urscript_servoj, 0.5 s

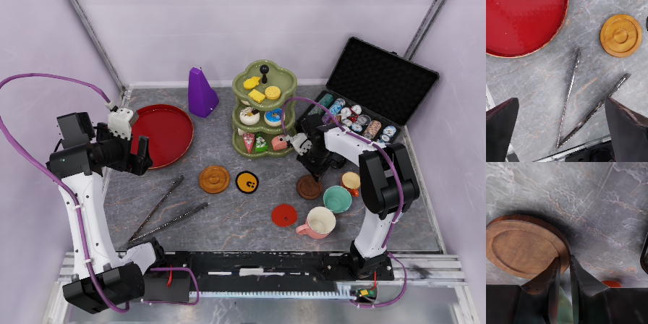R joints 19 106 68 -48 -2 -25, 298 -210 31, 6 7 -100, 69 -72 0, 11. L joints 20 61 75 -67 26 30, 241 329 271, 66 -24 -71, -34 -94 0, 86. Camera -163 5 954, 49 4 -87, 2 -100 -3
servoj([0.3259, 1.8482, 1.1952, -0.8326, -0.0403, -0.4279]) # right
rq_move(224) # right
servoj([0.3416, 1.0648, 1.3176, -1.1657, 0.4606, 0.5312]) # left
rq_move(2) # left

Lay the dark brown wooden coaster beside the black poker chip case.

servoj([0.3237, 1.8708, 1.1667, -0.7994, -0.0673, -0.4562]) # right
rq_move(249) # right
rq_move(0) # left
